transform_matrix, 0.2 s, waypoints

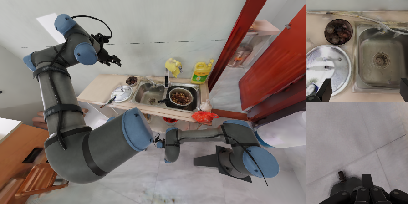R 126 112 -689, 28 -3 -96, 88 -38 27, 0. L 367 464 431, 49 2 -87, 2 -100 -1, 87. Camera -116 -3 746, 53 26 -80, 26 -96 -14
right matrix: 0.370 0.885 0.283 0.126 0.926 -0.376 -0.032 0.112 0.078 0.274 -0.959 -0.689; gripper: 0.000
left matrix: 0.874 0.024 0.485 0.367 0.015 -1.000 0.021 0.464 0.485 -0.011 -0.874 0.431; gripper: 0.087

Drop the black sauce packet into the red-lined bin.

right matrix: 0.366 0.887 0.281 0.126 0.928 -0.372 -0.032 0.110 0.076 0.272 -0.959 -0.692; gripper: 0.040
